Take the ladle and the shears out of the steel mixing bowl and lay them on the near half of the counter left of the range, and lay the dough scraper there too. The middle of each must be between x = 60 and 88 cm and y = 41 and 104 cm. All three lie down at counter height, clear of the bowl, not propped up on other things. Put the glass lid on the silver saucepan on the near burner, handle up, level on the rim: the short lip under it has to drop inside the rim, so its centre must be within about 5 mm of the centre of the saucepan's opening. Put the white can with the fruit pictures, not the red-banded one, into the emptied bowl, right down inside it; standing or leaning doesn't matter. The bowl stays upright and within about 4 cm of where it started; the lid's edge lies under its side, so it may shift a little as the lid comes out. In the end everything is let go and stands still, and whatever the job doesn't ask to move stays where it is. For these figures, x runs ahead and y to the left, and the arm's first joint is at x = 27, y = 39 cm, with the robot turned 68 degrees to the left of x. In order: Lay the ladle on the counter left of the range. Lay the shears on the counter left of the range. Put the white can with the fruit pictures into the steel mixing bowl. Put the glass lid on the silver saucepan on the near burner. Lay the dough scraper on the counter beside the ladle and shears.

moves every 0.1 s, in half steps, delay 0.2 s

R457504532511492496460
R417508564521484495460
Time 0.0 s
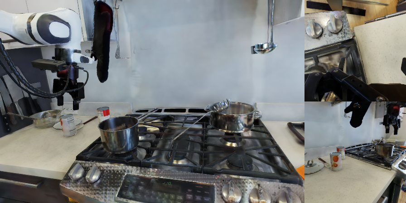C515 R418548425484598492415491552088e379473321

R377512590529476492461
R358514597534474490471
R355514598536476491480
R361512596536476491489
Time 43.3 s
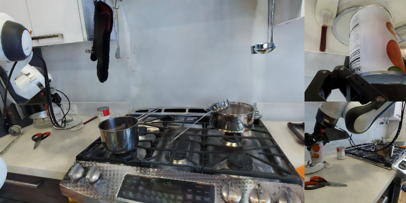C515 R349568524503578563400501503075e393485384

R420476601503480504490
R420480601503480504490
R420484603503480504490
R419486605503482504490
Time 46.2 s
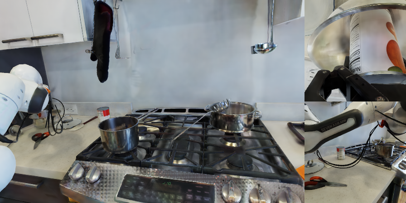C515 R315588555488580558402500480075e378527414

R501498516
R501498512
R502498505
hold
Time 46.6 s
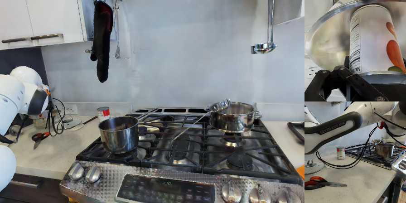C515 R315589558487579560402500480076e377529415

hold
hold
hold
hold
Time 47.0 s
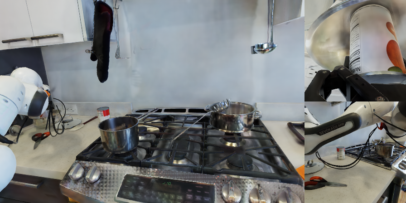C515 R315589558487579561402500479076e377530415

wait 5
R501498498500500500514
R501498498500500500513
R505468476500500500513
R512444453498502499506
R521430430495506497500
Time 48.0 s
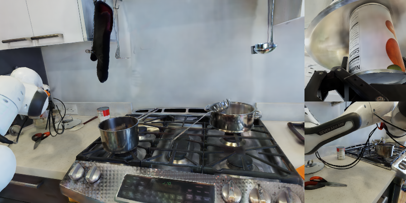C515 R314587559486577562402499479089e378527414

R532428413492510498500
R546444411489524499500
R559466413487536500500
R571488419486550502500
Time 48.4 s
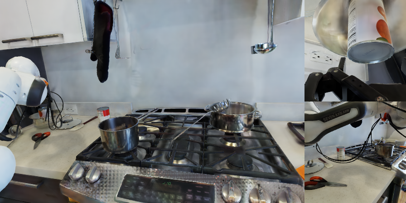C515 R315573553487576563402499481089e380517410

R578502425484560501500
R582510434484566501500
R579512441487568500500
R578522452487568500500
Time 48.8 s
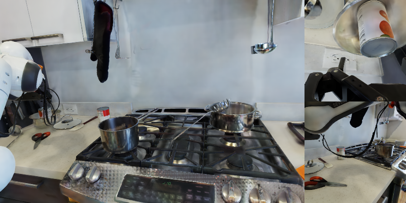C515 R324568546500579561400495506089e381506404

R578534461488568501500
R578548470488568501500
R578556478489568504500
R574558486489568504500
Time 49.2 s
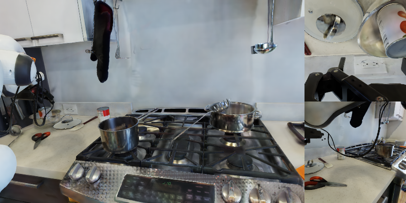C515 R335570541517582554408495538089e379503401

R571558493489568504500
R555554498492558503500
R539550502494548504500
R521542504495532502500
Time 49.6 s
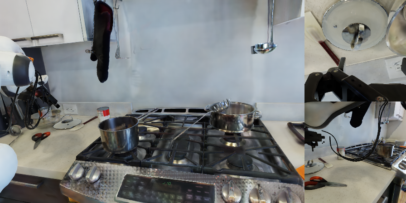C515 R347575539531585543424495565089e377504402

R509532504496520500500
R501526503496512498500
R500522500496510498500
R501522498496508498500
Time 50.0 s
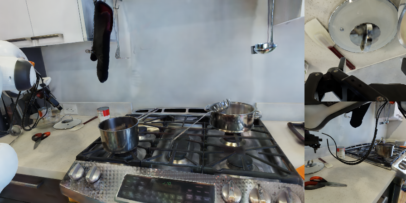C515 R350577540534586539431495572089e376508405

R502522496496508498500
R501520498498506499500
R500514500
R501506503
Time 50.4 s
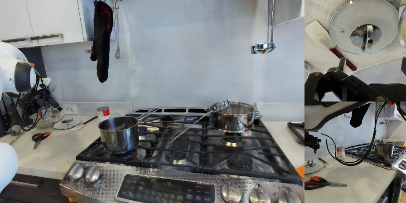C515 R350579539535586537433496574089e375509405

hold
R502496501
R503496499
hold
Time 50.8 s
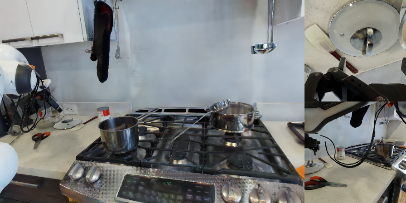C515 R350581539535586536434496575089e375511406

hold
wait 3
R512522508496498500460
R516540517493498501460
R518544518493498501461
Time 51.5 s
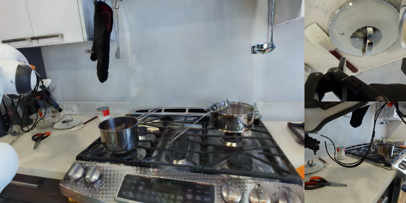C515 R350580540536586536434496575085e375511407

R517550524492498503471
R514546525494496504480
R513542524493496505489
R508530520493496505500
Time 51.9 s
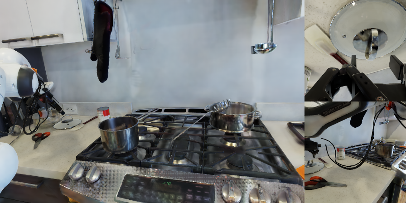C515 R353587541537586534434499575048e375514408

R506526519495496506500
R503522517495496506500
R504522515495496506500
R504522513493496505500
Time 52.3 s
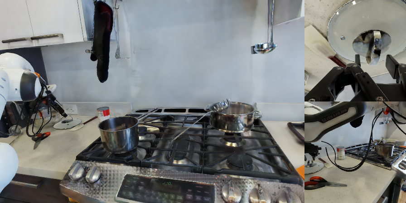C515 R354590543537587533434499575046e375518410

R504524513493496505500
R504524513492496507500
R503522513494498508500
R502516510494498508500
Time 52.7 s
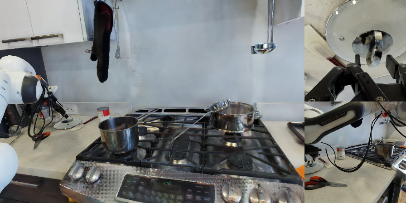C515 R355593544537587532434500575046e375521411

R499512506495498506500
R497508505495496506500
R498506504495496506500
R496506503495496506500
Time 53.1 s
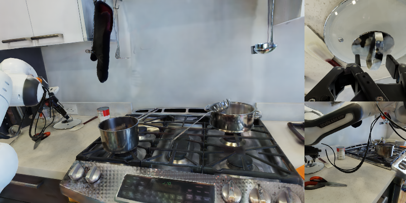C515 R356594545537587532434500575046e375523412

R498506504497498505500
R498504504
R499504502
hold
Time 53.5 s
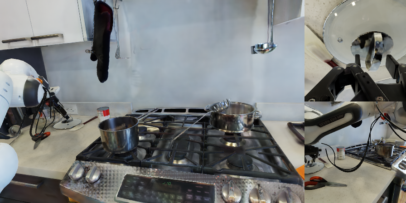C515 R356595545535589531433500574046e375524413

hold
hold
hold
R498500499500500500460
R498500499500500500460
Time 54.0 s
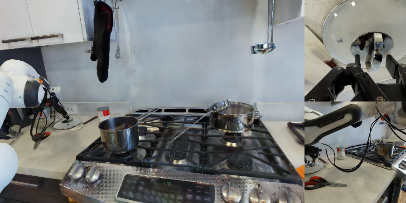C515 R356595545534589530433500574046e375524413

R500498500500500500460
R500498500500500500467
R502498501500500500476
R502500501500500500485
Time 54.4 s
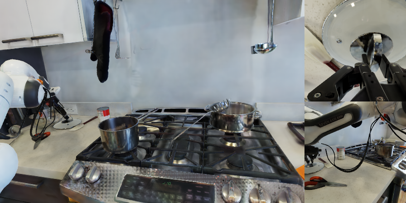C515 R355595545534589530433500574015e375524413

R511482487500500500486
R521466477500500500486
R537442458500500500486
R549420437
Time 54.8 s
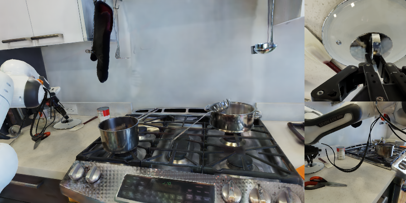C515 R356595545534589530433500574014e376522412

R562402412
R568398391501498498490
R567408379499496497490
R565424374
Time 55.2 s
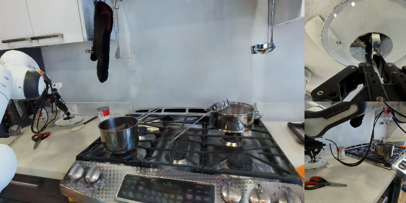C515 R362585541533589531433499574014e381511407

R561438374
R560446376499496497490
R558448379
R561446383501496498490
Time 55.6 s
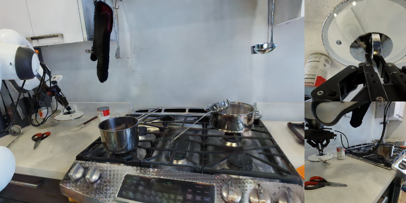C515 R370575528533589530432500573014e386495396

R562444385
R562444385503496499490
R563446386
R565450387503496499490
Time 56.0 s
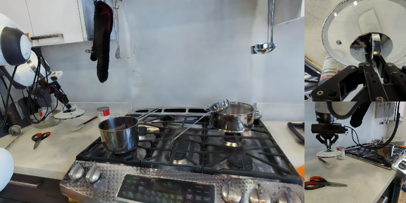C515 R377568516532590530431500572014e389485383

R568456386
R571458390504496497490
R574462392
R576466393
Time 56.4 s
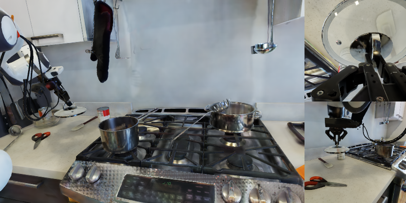C515 R384562505532590531429501570014e390478370

R578468393504498500490
R579468394
R579468394
R579466394504498500490
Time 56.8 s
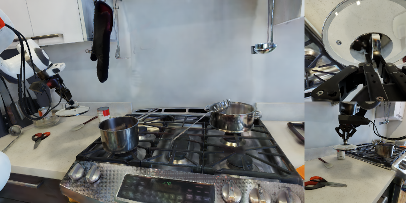C515 R393559493531590531428501569014e389473357

R579468394
R577468395
R576468397506498501490
R573470398506498501490
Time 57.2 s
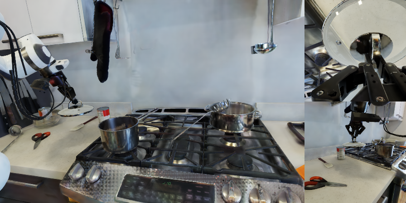C515 R403555482531590531427502568014e388471345

R573470398506498501490
R569472402506498501490
R554478422506500501490
R546482431506500501490
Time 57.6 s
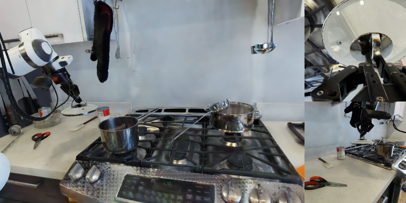C515 R413551470531590532425502567014e388471333

R538486441506500501490
R536490446
R536490451
R531490455
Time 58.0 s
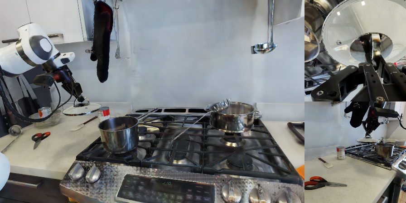C515 R418548463531589532425502566014e387472325

R529492461
R525492463
R524494465
R524494465
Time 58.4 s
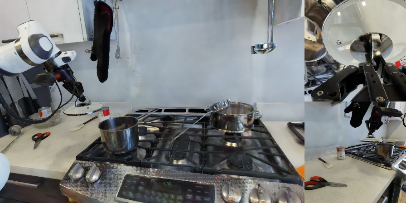C515 R420547460531589533424502566014e387473321

R524494465
R520496470
R515496474
R513498478
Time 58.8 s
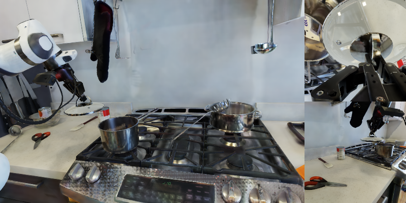C515 R422546458531589533424502565014e386473319

R513498479
R513500479
R513500479
R511498483
R506498487
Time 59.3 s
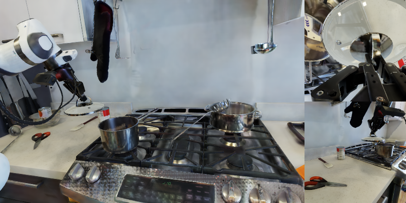C515 R423546457531589533425501566014e386473317

R501498494
hold
R498502504
R499502506
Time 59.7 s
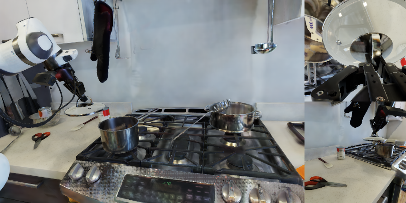C515 R424546454531589534425500567014e386474315

R501502507
R501500507
R502502505
R528504494
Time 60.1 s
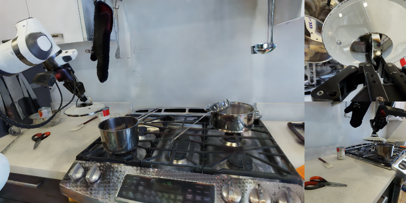C515 R424546454530589535425500566014e386474314

R555508483
R576510473
R587512465
R589512461
R582510461
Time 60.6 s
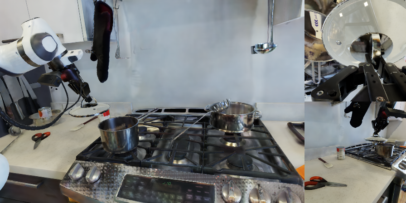C515 R433547452530589534425500567014e386474314

R581508458
R580508457
R577506458
R576510460
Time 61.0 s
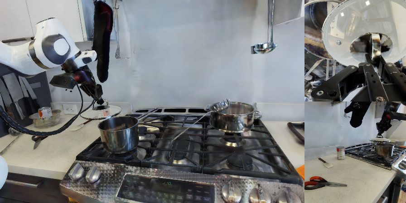C515 R447549447530589534426499567014e387474314

R570512463
R561512468
R543510477
R527518487
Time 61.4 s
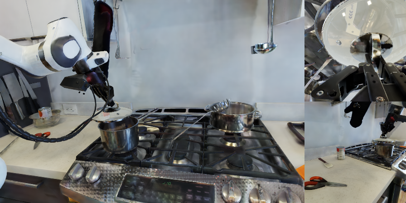C515 R458551441529589534426499567014e388475313

R514526494
R508532497
R507526499
R507524499
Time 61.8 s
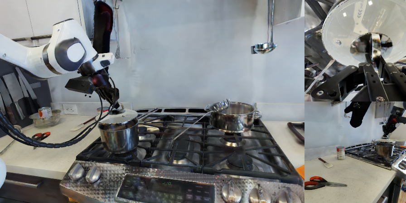C515 R461553439529589535425498567014e389475313

R507520499
R507522499
R507522499
R507524499
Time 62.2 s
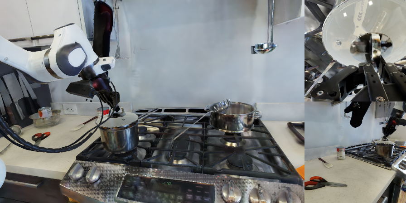C515 R461556439529589535425498567014e389474314

R507520499
R505514498
R505510498
R504506500
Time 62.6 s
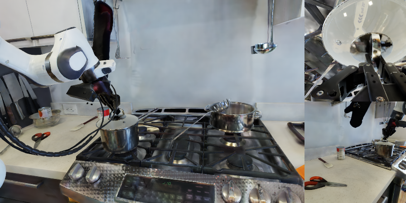C515 R461559439529589535425498567014e389474315

R506504501
R506504501
R507504499
R504504500
hold
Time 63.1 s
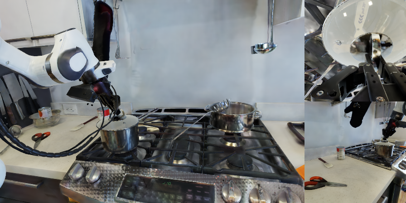C515 R462559439530589535425499566014e389474315

hold
hold
hold
hold
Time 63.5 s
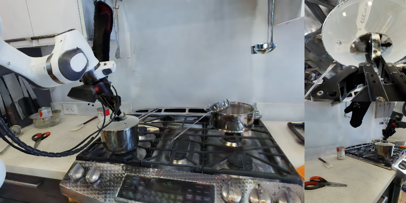C515 R462559439530589534425500566014e389474315

R497498501500500500533
R497498501500498500533
R497498501500498500532
R496502498499498502523
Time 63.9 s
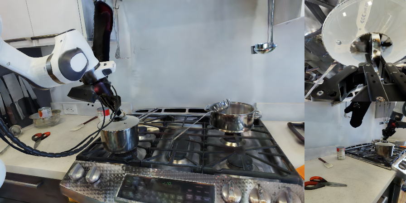C515 R462559439531589535425500566024e389474315

R497502496499498502514
R497502496499498502505
R497502496
R496502498
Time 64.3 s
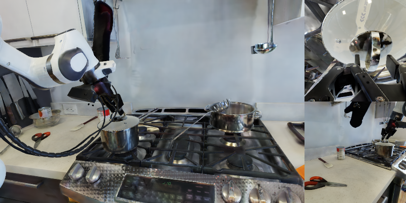C515 R462559439531588535425500566047e389474315

R496502498
R496502498
R496502498
R496500498
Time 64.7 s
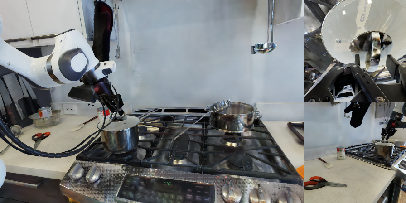C515 R462559439530589535425500566047e390474315

R496500498
R481472488
R467442481
R427442504499496502500
